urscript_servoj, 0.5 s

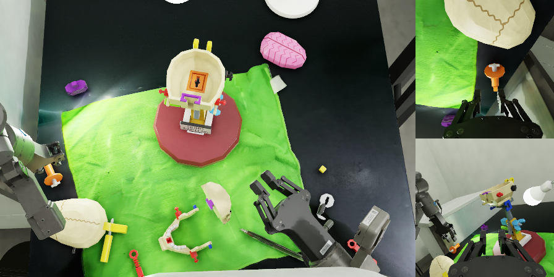R joints -5 58 -70 -109 36 -54 -13, 262 -68 176, 75 64 17, 65 -68 -34, 19. L joints -71 72 101 -112 32 -18 -60, 329 299 61, 11 0 -99, -39 92 -5, 25. Camera 105 19 891, 30 -1 -95, -3 -100 0
servoj([-0.0935, 1.0100, -1.2279, -1.8954, 0.6302, -0.9457, -0.2220]) # right
rq_move(188) # right
servoj([-1.2416, 1.2497, 1.7686, -1.9579, 0.5656, -0.3108, -1.0475]) # left
rq_move(165) # left

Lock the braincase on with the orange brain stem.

rq_move(186) # right
servoj([-1.2362, 1.2305, 1.7694, -1.9322, 0.5322, -0.2727, -1.0766]) # left
rq_move(164) # left
